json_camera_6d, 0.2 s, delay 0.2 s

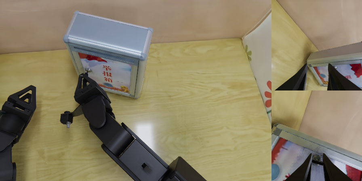R -152 -34 671, -43 -72 55, -31 -45 -84, 20. L -291 8 623, 15 -73 67, 52 -52 -68, 39. Camera 764, 5 -37 -93
{"right": {"position": [-0.152, -0.034, 0.671], "rotation": [-0.847, 0.531, 0.034, -0.314, -0.448, -0.837], "gripper": 0.020}, "left": {"position": [-0.291, 0.008, 0.623], "rotation": [-0.842, -0.446, -0.304, 0.519, -0.518, -0.680], "gripper": 0.039}}

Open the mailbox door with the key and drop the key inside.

{"right": {"position": [-0.148, -0.007, 0.658], "rotation": [-0.808, 0.588, 0.016, -0.291, -0.376, -0.880], "gripper": 0.018}, "left": {"position": [-0.291, 0.008, 0.623], "rotation": [-0.841, -0.447, -0.304, 0.520, -0.517, -0.680], "gripper": 0.040}}
